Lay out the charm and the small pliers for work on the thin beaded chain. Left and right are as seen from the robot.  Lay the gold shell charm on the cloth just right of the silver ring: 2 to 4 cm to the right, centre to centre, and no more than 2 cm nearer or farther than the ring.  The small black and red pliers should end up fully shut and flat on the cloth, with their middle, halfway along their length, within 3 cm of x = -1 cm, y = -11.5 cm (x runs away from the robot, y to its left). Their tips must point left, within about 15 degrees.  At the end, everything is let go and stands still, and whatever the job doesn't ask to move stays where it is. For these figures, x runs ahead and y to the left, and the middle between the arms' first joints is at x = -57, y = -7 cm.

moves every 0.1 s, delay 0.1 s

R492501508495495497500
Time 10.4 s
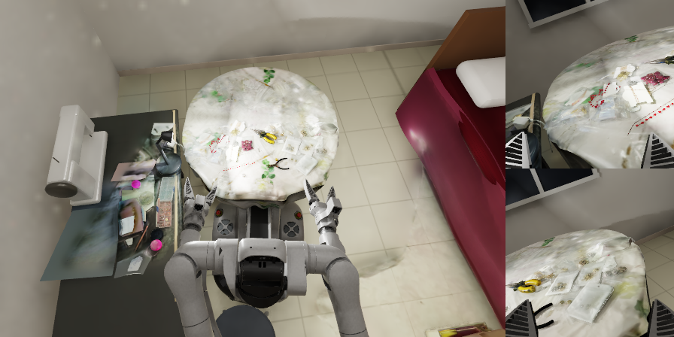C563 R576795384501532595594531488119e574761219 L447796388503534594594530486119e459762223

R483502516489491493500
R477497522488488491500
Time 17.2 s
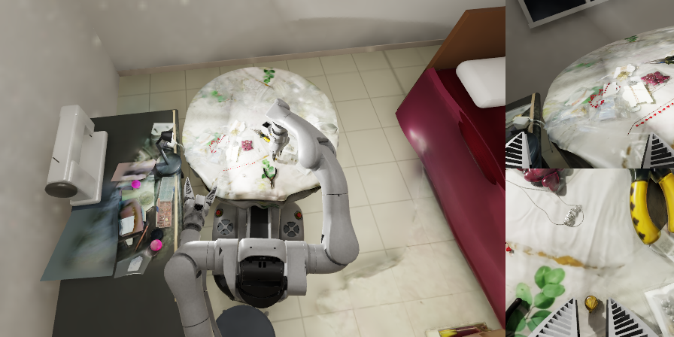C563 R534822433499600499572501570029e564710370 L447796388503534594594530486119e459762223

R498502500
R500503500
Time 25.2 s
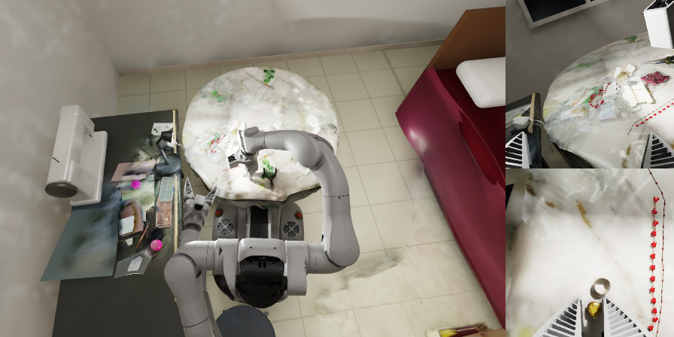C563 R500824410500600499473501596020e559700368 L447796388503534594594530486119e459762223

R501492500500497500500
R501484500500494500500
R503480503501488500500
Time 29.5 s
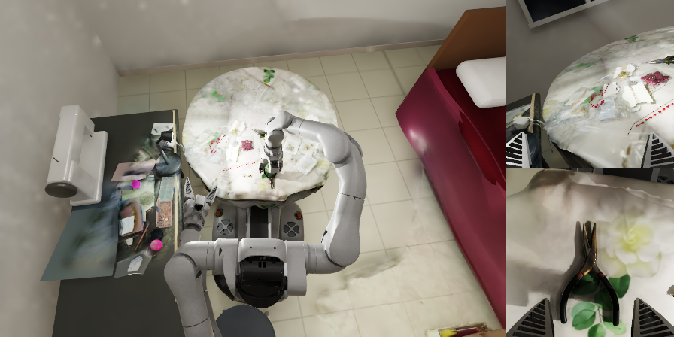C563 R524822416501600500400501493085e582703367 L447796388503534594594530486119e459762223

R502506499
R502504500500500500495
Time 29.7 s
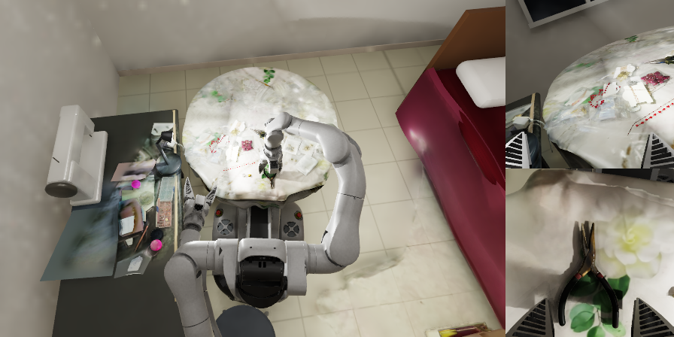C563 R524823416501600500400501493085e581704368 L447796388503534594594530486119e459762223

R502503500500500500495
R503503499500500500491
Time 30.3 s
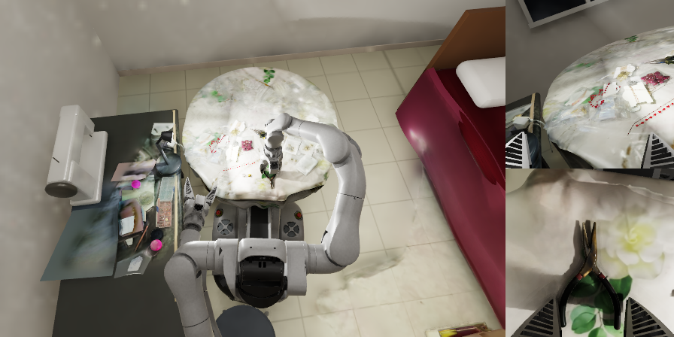C563 R524824416501600500400501493067e581704368 L447796388503534594594530486119e459762223

R500500500500500500491
R500500500500500500491
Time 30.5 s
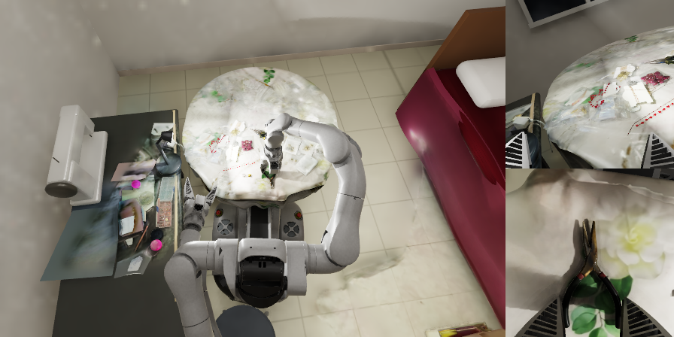C563 R524824416501600500400501493059e582704368 L447796388503534594594530486119e459762223

R500500500500500500491
R500500500500500500491
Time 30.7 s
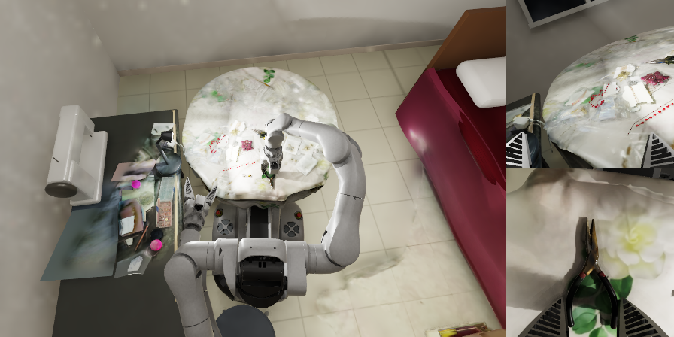C563 R524824416501600500400501493052e582704368 L447796388503534594594530486119e459762223

R500500500500500500491
R500500500500500500491
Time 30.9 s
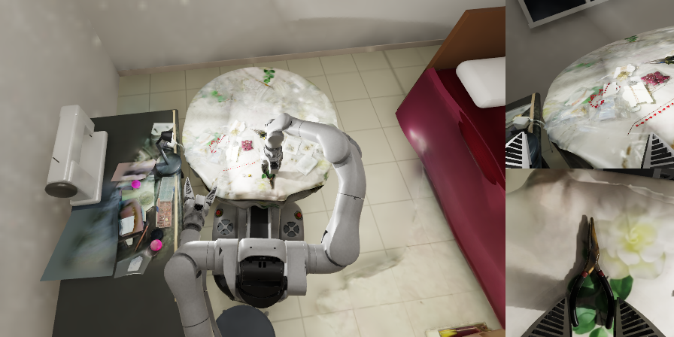C563 R524824416501600500400501493046e582704368 L447796388503534594594530486119e459762223

R500500500500500500491
R500500500500500500495
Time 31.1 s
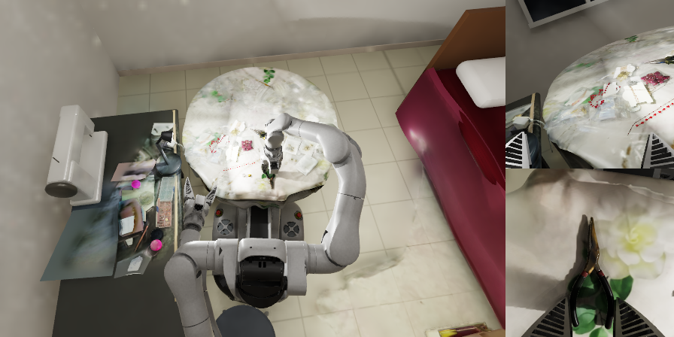C563 R524824416501600500400501493045e582704368 L447796388503534594594530486119e459762223

R500500500500500500495
R500500500500500500495
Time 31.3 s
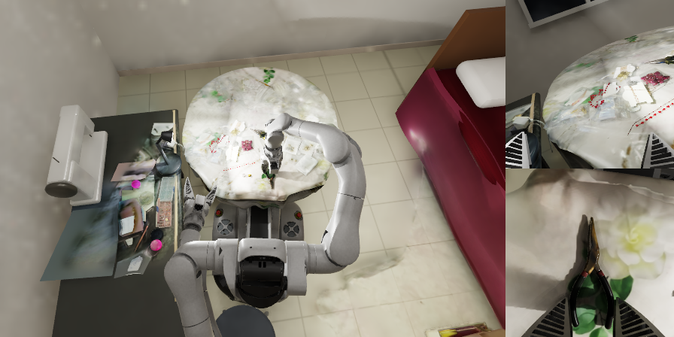C563 R524824416501600500400501493045e582704368 L447796388503534594594530486119e459762223

R500500500500500500506
hold
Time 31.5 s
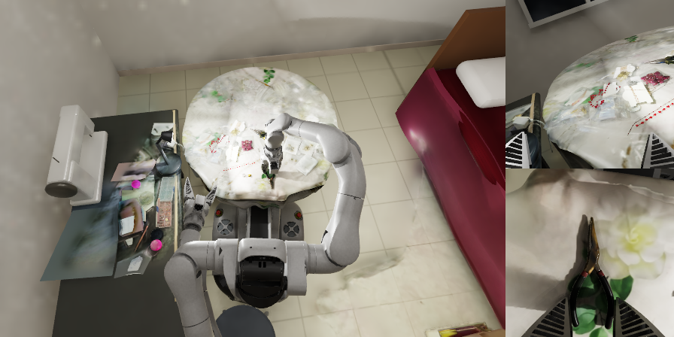C563 R524824416501600500400501493045e582704368 L447796388503534594594530486119e459762223

hold
R500493500500502500500
R500486501500503500500
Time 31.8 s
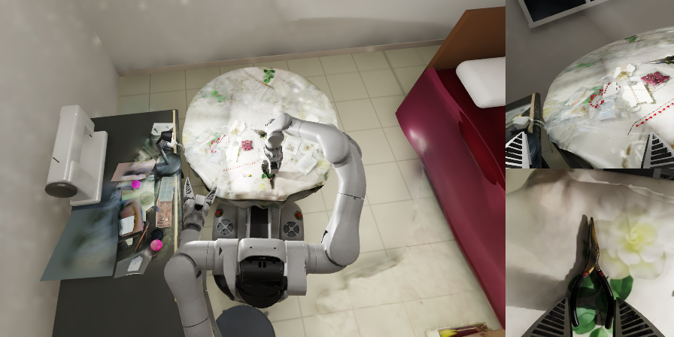C563 R524824415501600500400501494045e582704368 L447796388503534594594530486119e459762223

R502486504500511500500
R502489505501518500500
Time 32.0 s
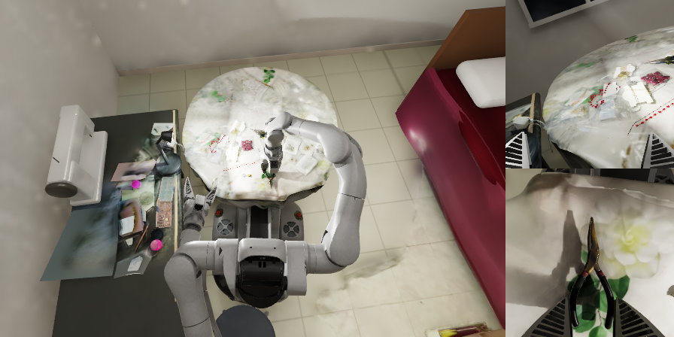C563 R524821415501600499400501498045e582702367 L447796388503534594594530486119e459762223

R505492507501520499500
R505491508501520499500
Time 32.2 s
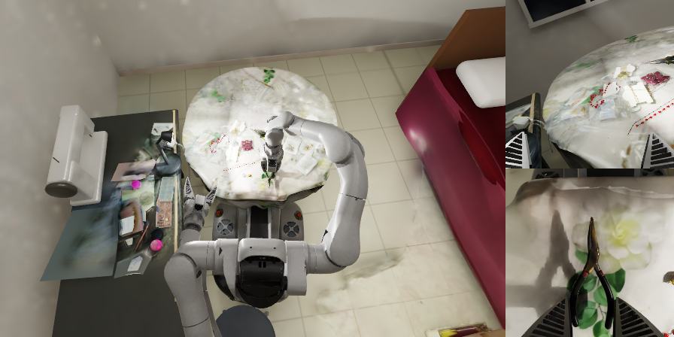C563 R524820416501600499401501511045e583701367 L447796388503534594594530486119e459762223

R505493509501521500500
R505495509501521500500e507500498
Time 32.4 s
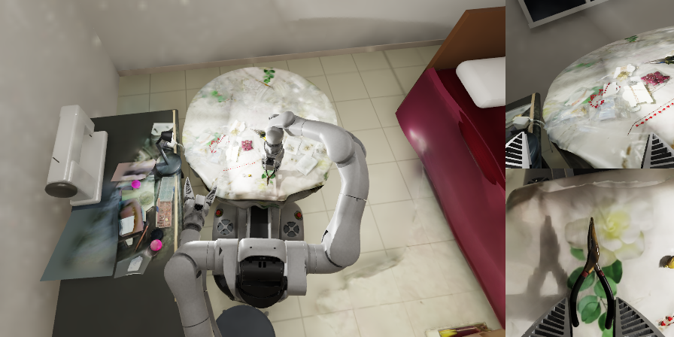C563 R525818417501600499403501525045e584700366 L447796388503534594594530486119e459762223

R507497509500521499500e506502499
R504498507500521500500
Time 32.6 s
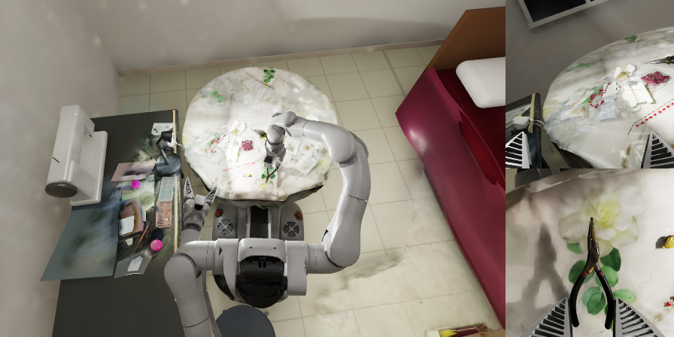C563 R527818419501600500408502540045e585699366 L447796388503534594594530486119e459762223

R504499507500520500500
R504499507500520500500
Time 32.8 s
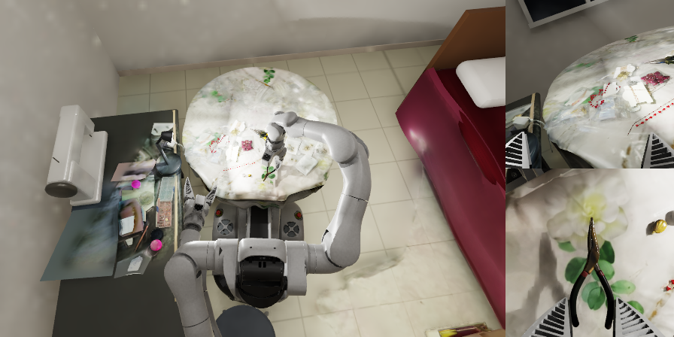C563 R528818420501600499415501553045e585699366 L447796388503534594594530486119e459762223

R505498509500521500500
R505499508500521500500
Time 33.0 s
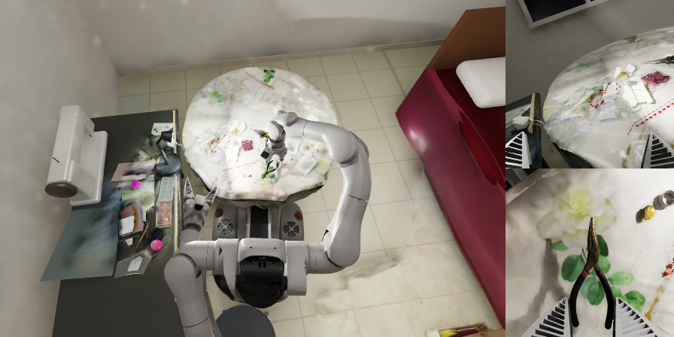C563 R529818422501600499423501564045e585699366 L447796388503534594594530486119e459762223

R505499508500520500500
R504498509500520500500
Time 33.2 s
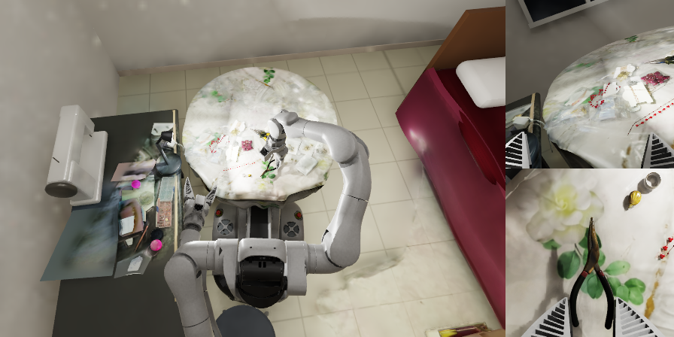C563 R531818423501600498434502575045e585699366 L447796388503534594594530486119e459762223

R502499509501520500500
R502499508500520500500
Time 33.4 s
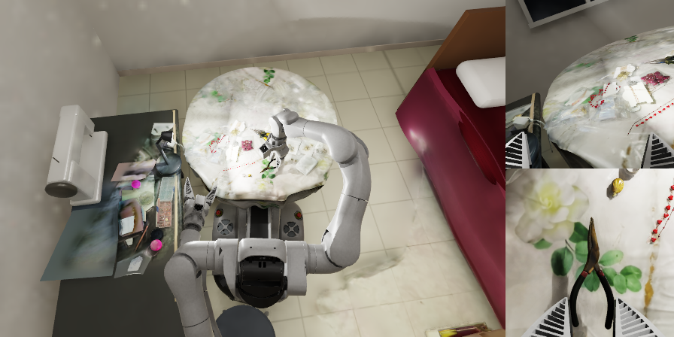C563 R532817425501600499448501586045e585700366 L447796388503534594594530486119e459762223

R502500507500521500500
R503500507500521500500
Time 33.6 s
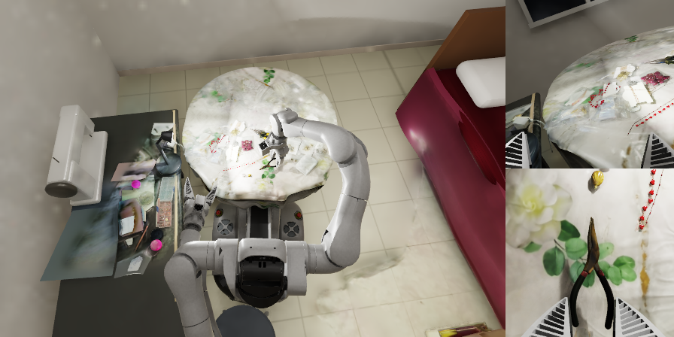C563 R533817426500600498458502591045e584700366 L447796388503534594594530486119e459762223

R503501507500520500500
R502501508500520500500
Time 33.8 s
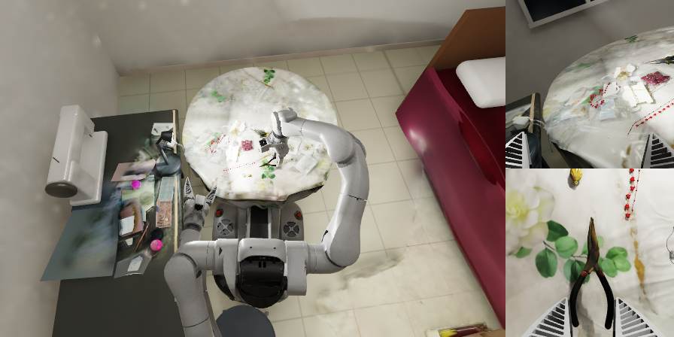C563 R534817427500600498472502596045e583701367 L447796388503534594594530486119e459762223

R502503507500520500500
R501504506500520500500
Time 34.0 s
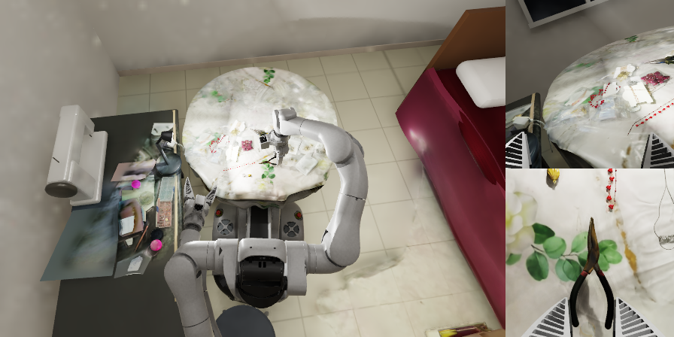C563 R535818428500600498486502599045e582702367 L447796388503534594594530486119e459762223

R500503504500512500500
R499504502500506500500
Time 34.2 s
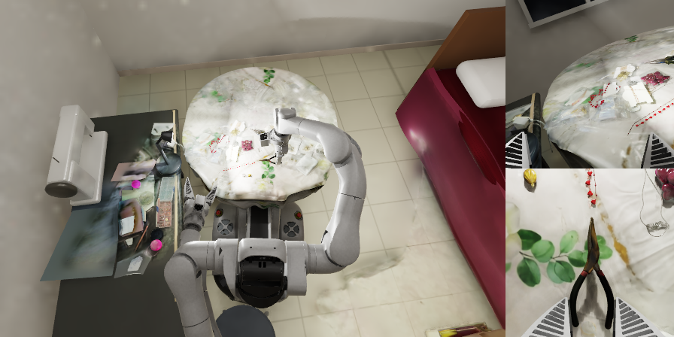C563 R536819429500600498498502600045e581704368 L447796388503534594594530486119e459762223

R498505500500505500500
R498505500500506500500
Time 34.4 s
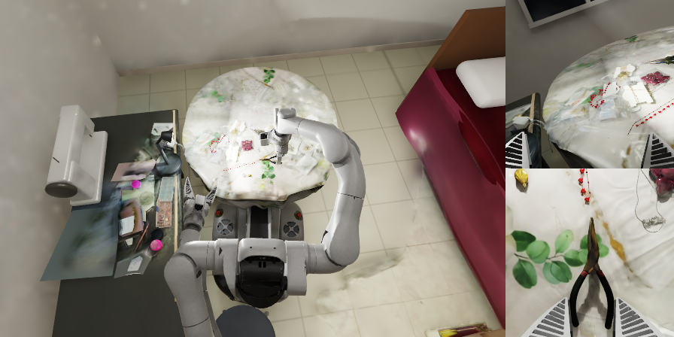C563 R536820430500600498503501600045e580705368 L447796388503534594594530486119e459762223

R498505501500506501500
R498506501500506501500e500511502
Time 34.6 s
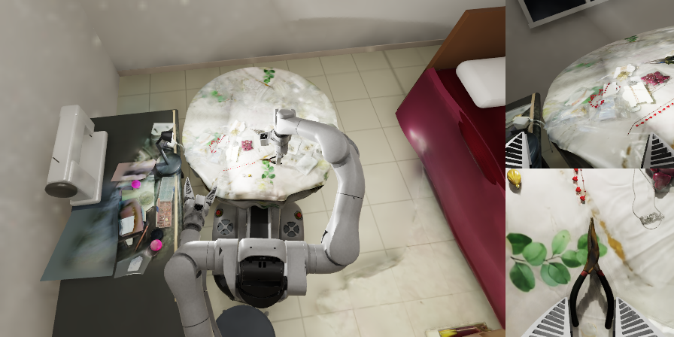C563 R536820430500600499506501600045e580706368 L447796388503534594594530486119e459762223

R498504500500504500500
R500502500
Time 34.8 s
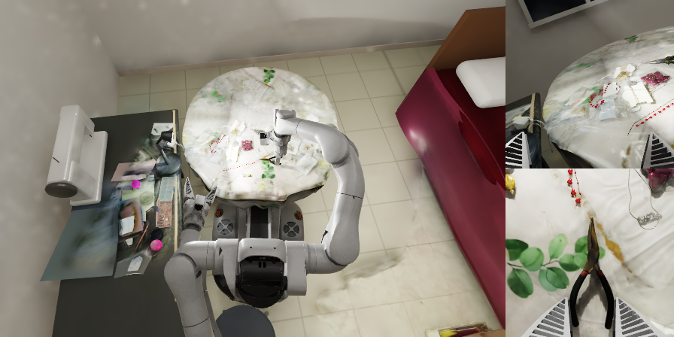C563 R536821430500600498509502600045e580707369 L447796388503534594594530486119e459762223

hold
R498499501
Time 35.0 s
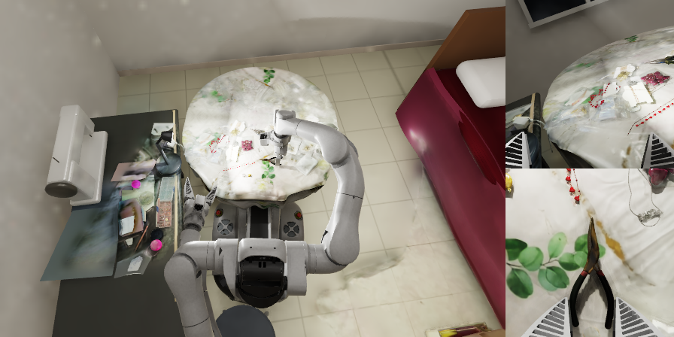C563 R536822429500600498510502599045e580708369 L447796388503534594594530486119e459762223

R498499501
hold
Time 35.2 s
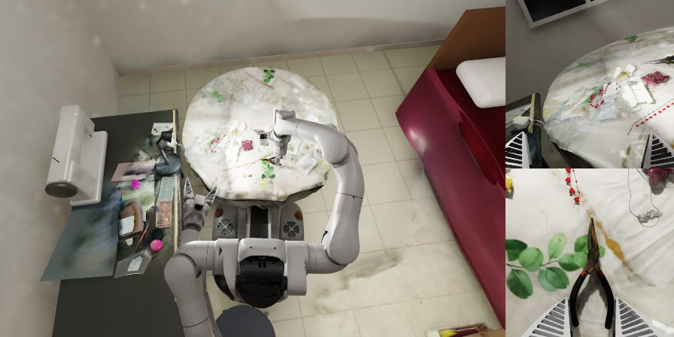C563 R536822430500600498510502599045e580708369 L447796388503534594594530486119e459762223

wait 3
R500503500
R500506500
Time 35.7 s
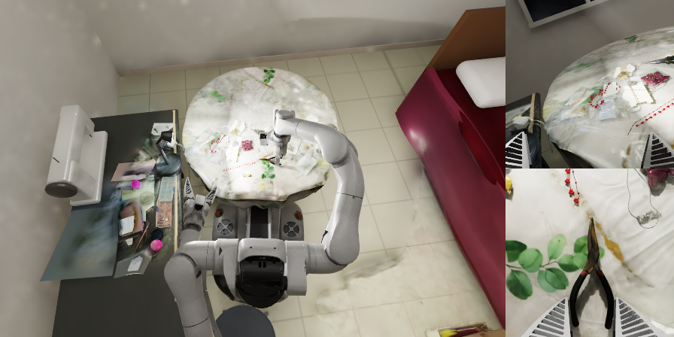C563 R536822430500600499510501599045e580708369 L447796388503534594594530486119e459762223

R500506500
R500505500
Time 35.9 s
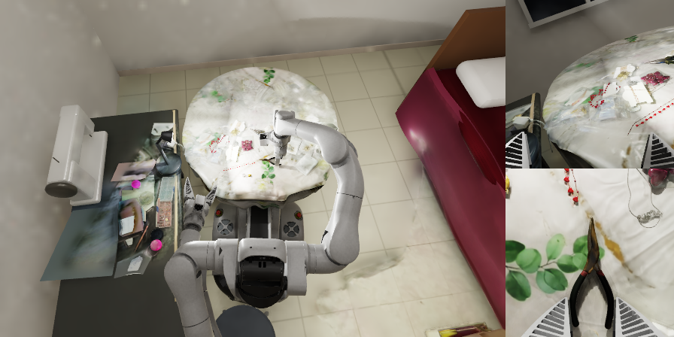C563 R536823430500600499511501599045e580709369 L447796388503534594594530486119e459762223

R500503500500500500518
R500501500500500500518
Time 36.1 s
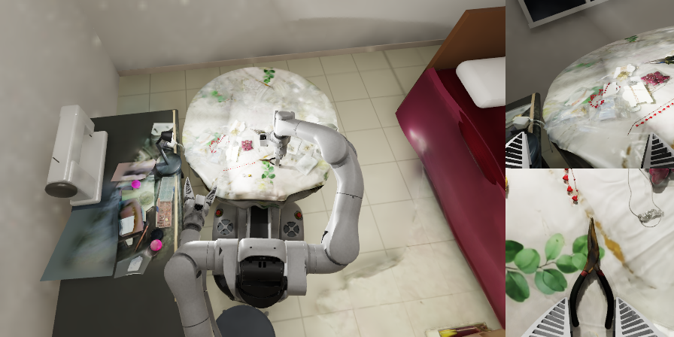C563 R536824430500600499511501599047e580709369 L447796388503534594594530486119e459762223

R500500500500500501513
hold
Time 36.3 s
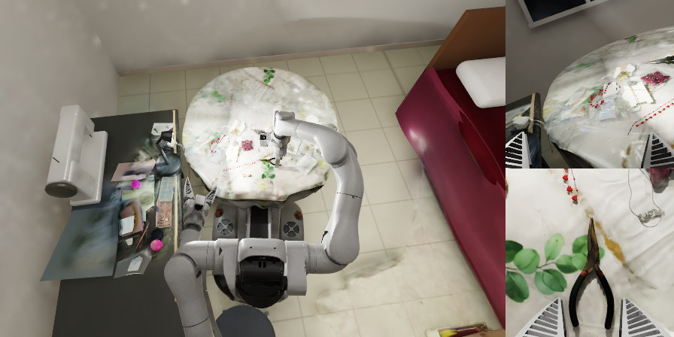C563 R536824430500600499511501599061e580709369 L447796388503534594594530486119e459762223

hold
hold
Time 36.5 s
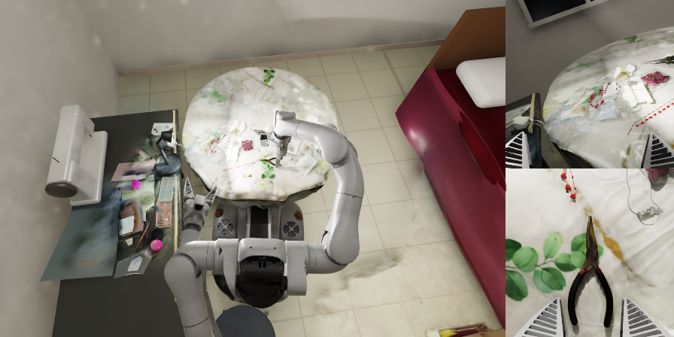C563 R536824430500600499511501599061e580709369 L447796388503534594594530486119e459762223

hold
R499481499
R500461500
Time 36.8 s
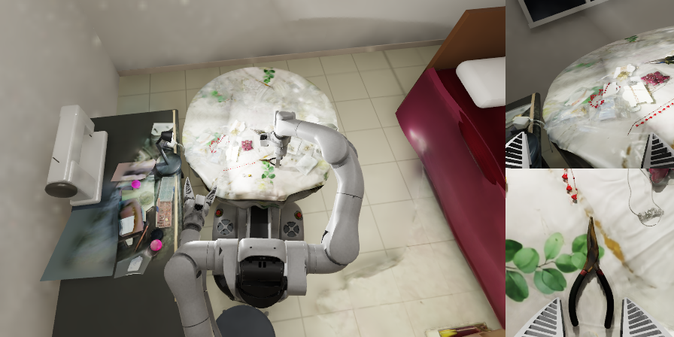C563 R536823430500600499511502599061e580708369 L447796388503534594594530486119e459762223

R500445502
R501440502
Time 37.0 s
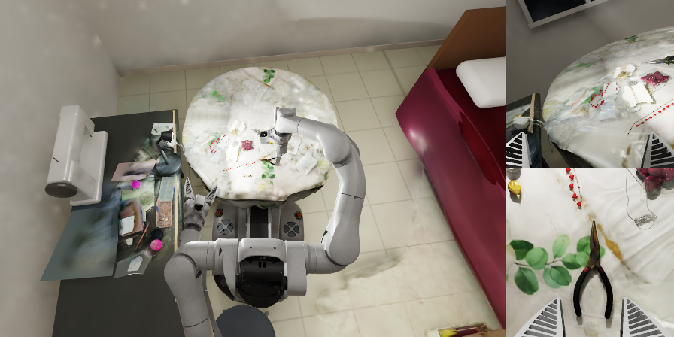C563 R536815429499600498510502599061e580704368 L447796388503534594594530486119e459762223

R501462502
R501485503
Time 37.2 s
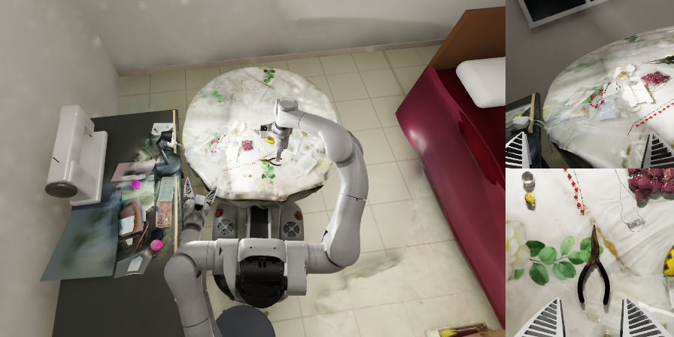C563 R535805429499600498510502599061e581699367 L447796388503534594594530486119e459762223

R502498500
R502498500
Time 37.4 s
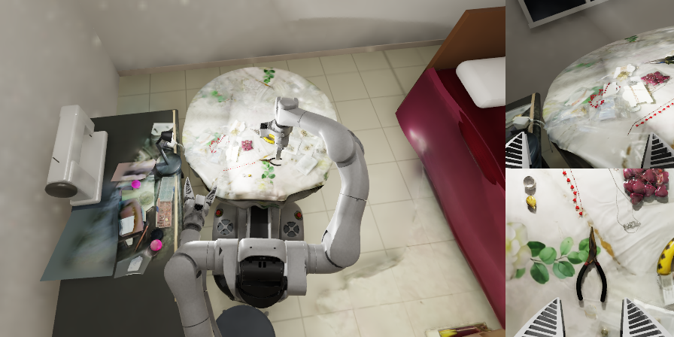C563 R535803430499600499510502599061e581697366 L447796388503534594594530486119e459762223

R502498501
R502499501
R502499501
hold
